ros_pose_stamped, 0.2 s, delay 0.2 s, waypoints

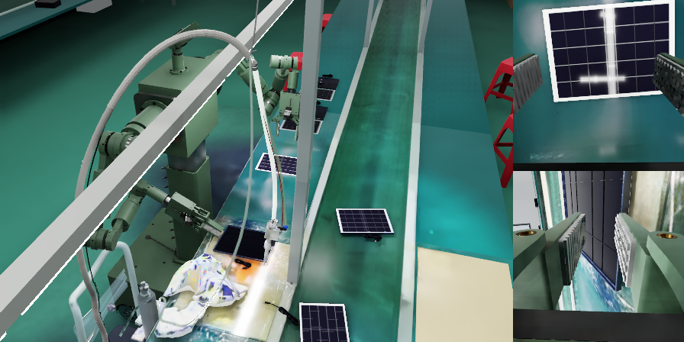R 249 -263 35, 91 1 -42, -42 0 -91, 24. L 342 332 134, 1 -26 -97, -100 0 -1, 84. Camera 865 -1539 1277, -28 78 -56, 94 34 0
right_pose: {position: {x: 0.2493, y: -0.2630, z: 0.0352}, orientation: {x: -0.598, y: 0.593, z: -0.377, w: 0.385}}
right_gripper: {position: 0.0241}
left_pose: {position: {x: 0.3420, y: 0.3316, z: 0.1339}, orientation: {x: 0.701, y: -0.701, z: 0.094, w: 0.090}}
left_gripper: {position: 0.0837}

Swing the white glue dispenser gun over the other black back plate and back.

right_pose: {position: {x: 0.2527, y: -0.2724, z: 0.0852}, orientation: {x: -0.639, y: 0.527, z: -0.439, w: 0.349}}
right_gripper: {position: 0.0664}
left_pose: {position: {x: 0.3427, y: 0.3318, z: 0.1344}, orientation: {x: 0.700, y: -0.702, z: 0.095, w: 0.092}}
left_gripper: {position: 0.0851}
